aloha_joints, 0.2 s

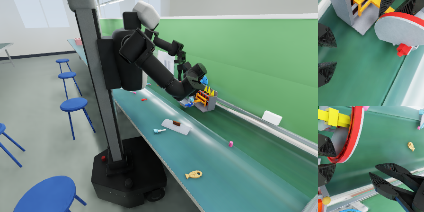R joints -49 -26 63 -98 -4 29 49, 463 109 148, 11 72 -69, 94 16 31, 11. L joints 90 123 73 -86 4 -16 -61, 477 237 139, -1 -26 -97, -71 68 -18, 25. Camera -78 -940 647, 23 83 -51, 96 -27 0
[1.563, 2.154, 1.268, -1.509, 0.064, -0.283, -1.066, 0.27, -0.858, -0.449, 1.100, -1.702, -0.072, 0.500, 0.851, 0.12]

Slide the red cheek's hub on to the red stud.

[1.563, 2.154, 1.268, -1.509, 0.064, -0.283, -1.066, 0.26, -0.865, -0.444, 1.102, -1.694, -0.072, 0.505, 0.856, 0.26]
